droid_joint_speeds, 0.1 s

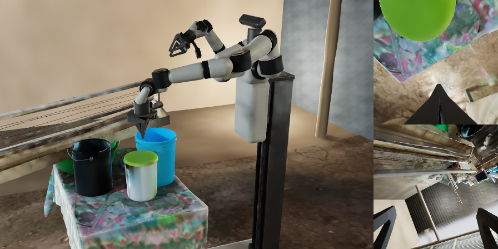R joints 46 68 126 -140 26 -41 -85, 283 -257 521, 80 4 -60, 28 86 43, 89. L joints -77 36 -69 -65 -5 -10 -79, 540 209 307, -1 0 -100, -88 48 1, 0. Camera 880 1716 912, -30 -89 -34, -95 32 0

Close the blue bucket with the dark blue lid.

[0.00, 0.00, 0.00, 0.00, 0.00, 0.00, 0.00, 0.01, 0.00, -0.01, 0.00, 0.03, 0.00, -0.02, 0.00, 1.00]
